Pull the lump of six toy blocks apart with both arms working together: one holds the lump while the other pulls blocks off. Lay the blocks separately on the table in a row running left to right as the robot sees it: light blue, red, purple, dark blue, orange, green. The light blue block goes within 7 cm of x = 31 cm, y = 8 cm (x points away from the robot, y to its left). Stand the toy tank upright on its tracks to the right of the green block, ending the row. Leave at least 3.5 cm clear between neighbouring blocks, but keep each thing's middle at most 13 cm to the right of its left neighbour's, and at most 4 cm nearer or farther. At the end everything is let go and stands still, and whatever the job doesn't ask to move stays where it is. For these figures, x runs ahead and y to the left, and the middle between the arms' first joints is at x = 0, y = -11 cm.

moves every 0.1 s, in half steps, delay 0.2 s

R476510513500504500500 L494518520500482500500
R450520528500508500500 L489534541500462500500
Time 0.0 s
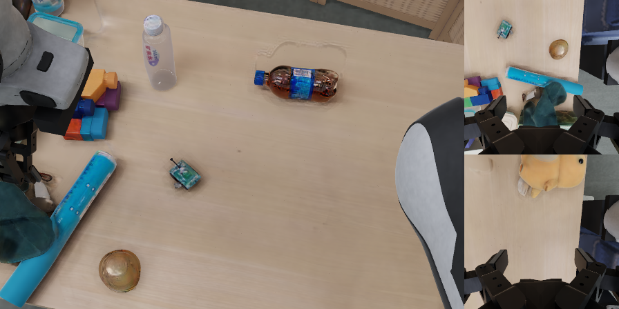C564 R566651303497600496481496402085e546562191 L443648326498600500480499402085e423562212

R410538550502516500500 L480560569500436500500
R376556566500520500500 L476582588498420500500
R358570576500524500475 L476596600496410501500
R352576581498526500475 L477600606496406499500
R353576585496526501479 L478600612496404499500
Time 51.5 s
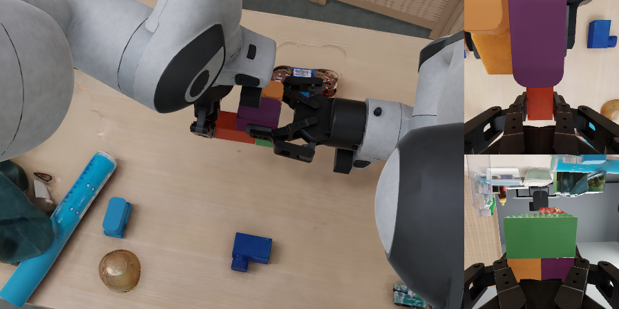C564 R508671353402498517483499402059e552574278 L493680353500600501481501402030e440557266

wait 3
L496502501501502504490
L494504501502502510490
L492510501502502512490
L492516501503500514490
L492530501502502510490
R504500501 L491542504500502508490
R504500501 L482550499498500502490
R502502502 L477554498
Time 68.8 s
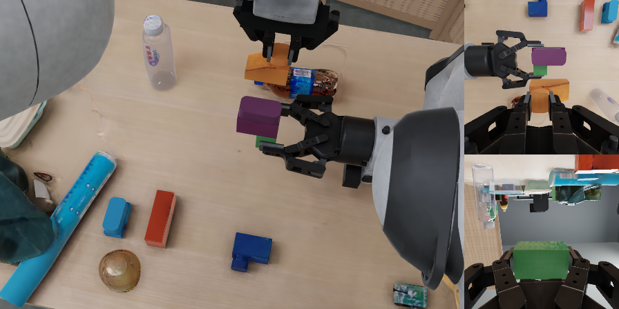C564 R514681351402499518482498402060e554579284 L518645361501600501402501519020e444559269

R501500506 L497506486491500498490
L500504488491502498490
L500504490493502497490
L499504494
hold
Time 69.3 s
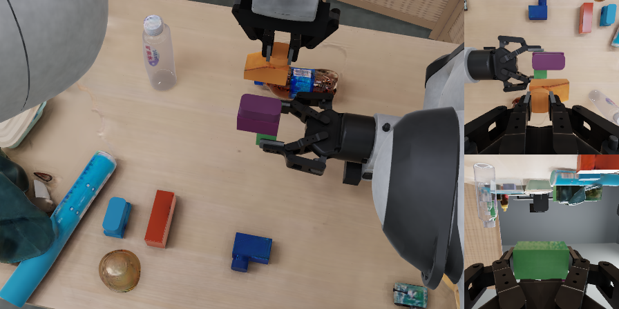C564 R514680352402499518482499402060e554579284 L518644360501600499402502519020e444559268

hold
hold
hold
hold
hold
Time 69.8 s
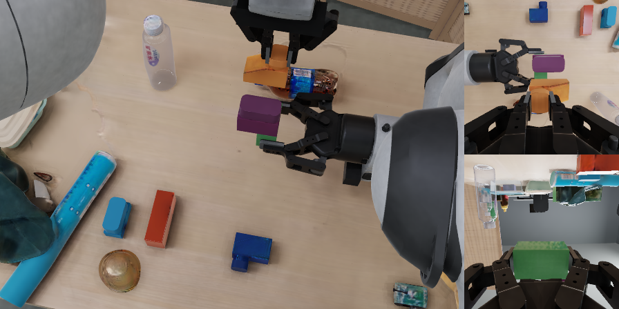C564 R514681352402499518482499402060e554580284 L517645359502600498402502519020e443558267

L498500470500482500490
L495500440500464502490
L492500392502436502490
L488498352505416503490
L493516336509404502490
L500536339511398504490
L513578365513394504490
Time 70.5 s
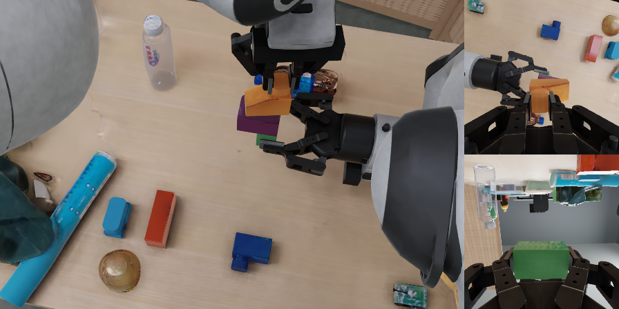C564 R514681352402499518482499402060e554580284 L518646343502600494401501484020e442557259

L527610387511392504490
L539634407511392502490
L550644417508394500490
L557648422508394499490
L562650427506394499490
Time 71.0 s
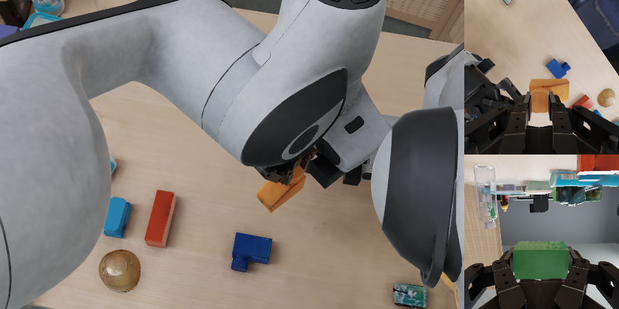C564 R514681352402499518482499402060e554580284 L522662321500600498427499432020e441555248

L554656443506412501490
L551662456504432499490
L540650474504458497490
L532636486501476496490
L524608498501488496490
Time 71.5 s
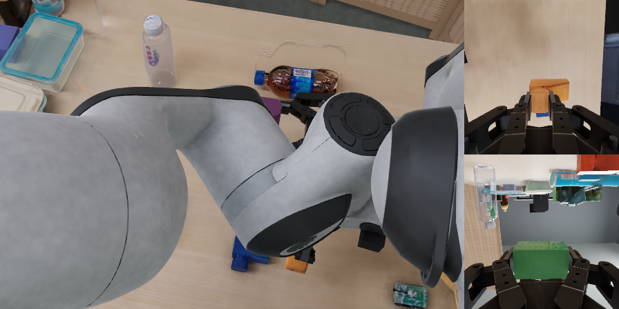C564 R514681352402499518482499402060e554580284 L529692308498600502477501403020e448558261

L521584502501494496490
L521558504501496496490
L523540504503498495490
L525526505505498495490
L525520505505498495490
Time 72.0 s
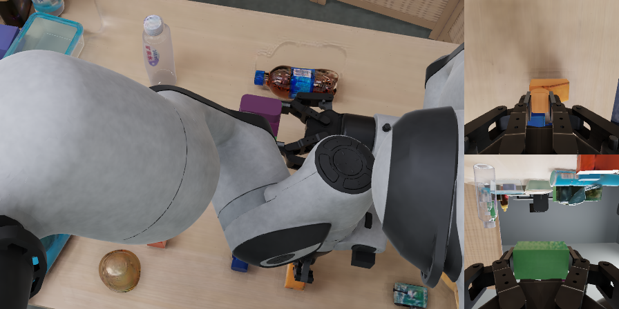C564 R514681352402498518482499402060e554580284 L529708307498600499481499402020e454564275

L523514504506498497490
L523508504506500497490
L521506504506500497490
L521504504505500495490
L519504505
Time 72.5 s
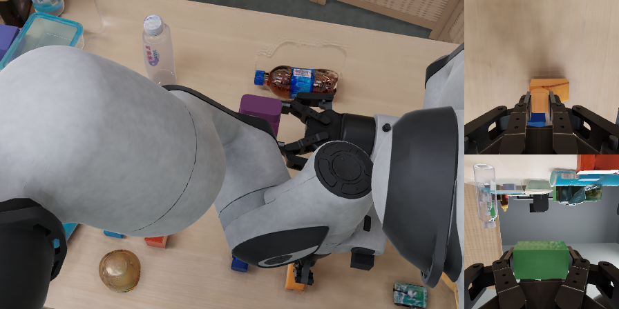C564 R514681352402498518482499402060e554580284 L530710307498600500481499402020e456565277

L519504505
L516504501
L512504500
L508502500
hold
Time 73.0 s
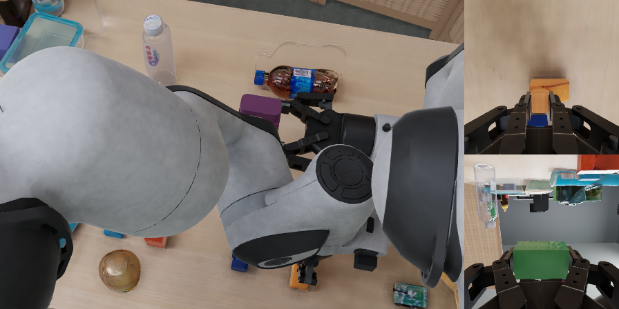C564 R514681352402498518482499402060e554580284 L532710307500600502482502402020e456566278

hold
hold
hold
hold
hold
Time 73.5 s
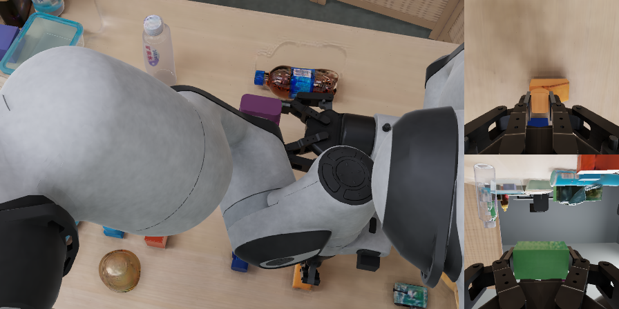C564 R514681352402498518482499402060e554580284 L533710307500600502482502402020e457566278

L498498500500500500530
L498496500500500500530
L498496500500500500530
L498496500500500500521
L498468500500500500512
L498440500
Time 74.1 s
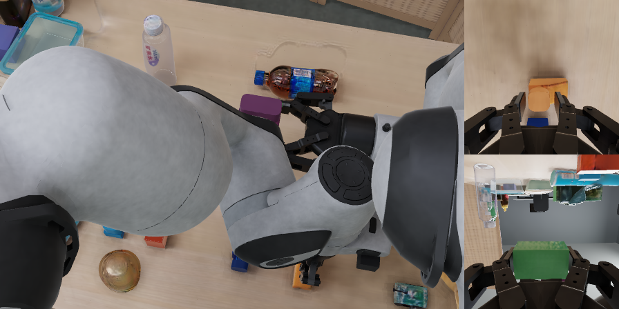C564 R514681352402498518482499402060e554580284 L533710307500600502482502402043e456566278

L493394503
L481356508
L459336528
L439332544501502506500
L420342560501504506512
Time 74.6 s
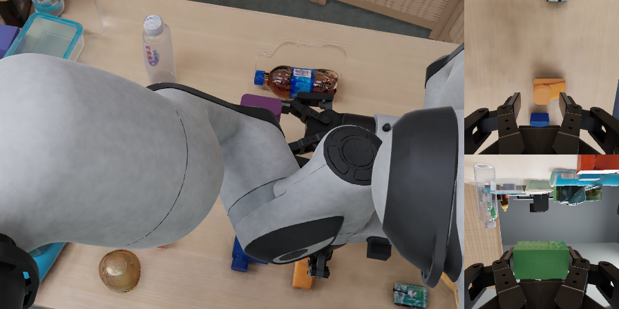C564 R514681352402498518482499402060e554580284 L534696309502600501483501401050e451561269

L411354568499504504512
L409364570497504505508
L412370572
L418374574
L427376577494502501500
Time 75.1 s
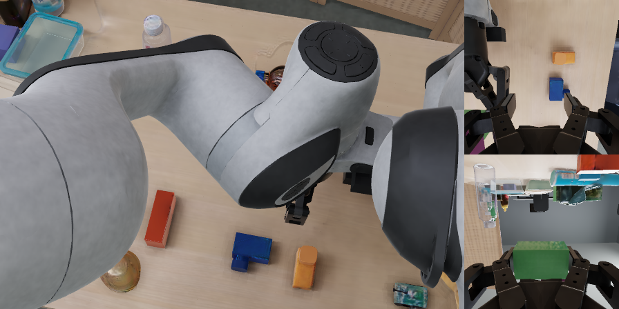C564 R514681352402498518482499402060e554580284 L523671323500600503482504402062e443556252

L450396593494502499500
L474414609492504500500
L495480603492504500500
L510540594490506502500
L514594552488506502500
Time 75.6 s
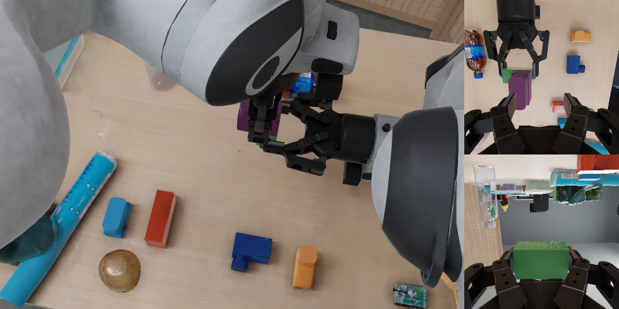C564 R514681352402498518482499402060e554580284 L511649344501600506484506402062e440555251

L516620519490506502500
L513606502492504500500
L508584490
L506554487
L504534487
